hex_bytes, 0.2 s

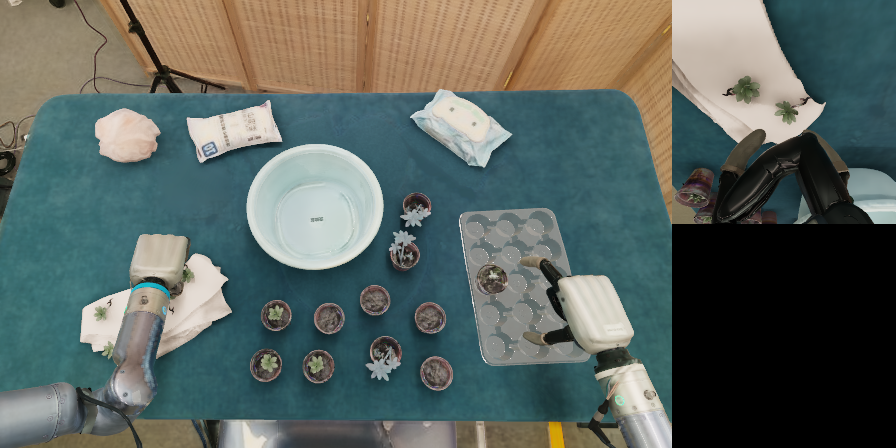R 291 703 149, -65 72 24, -4 -34 94, 102, tips -24 72 137, -34 160 141, -29 81 87, -42 78 75, -55 82 61. L -304 788 224, 25 97 -1, 3 0 100, 38, tips 29 90 118, 49 123 135, 46 76 89, 53 76 66, 69 76 56. Camera 859, -2 93 37, 100 2 0

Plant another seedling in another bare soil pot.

800800800800800800000800800800800800800800800800800800800800800800814812803800800800867800800800800800800800800800800800800800800800
